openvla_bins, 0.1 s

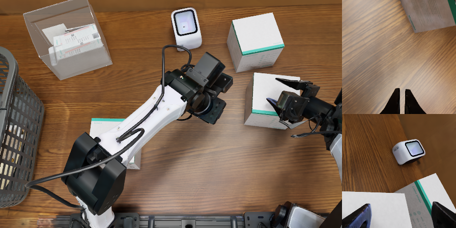R 282 -64 777, -66 -48 57, 27 -87 -42, 57. L 121 -2 811, 46 24 86, 74 43 -52, 4. Camera 915, -4 -33 -94

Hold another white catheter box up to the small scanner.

149 128 127 140 146 133 149 141 117 133 130 135 132 0
